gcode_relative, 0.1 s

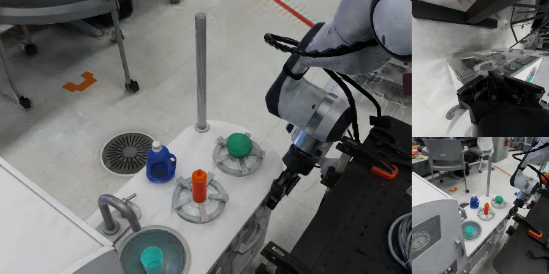R 475 -123 -31, 8 58 -81, -4 82 58, 0. Camera 257 404 814, 43 -52 -74, -77 -64 0

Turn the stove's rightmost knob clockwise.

G91 G1 X-0.1 Y-2.8 Z0.9 A0.0 B0.0 C0.0 S0.1
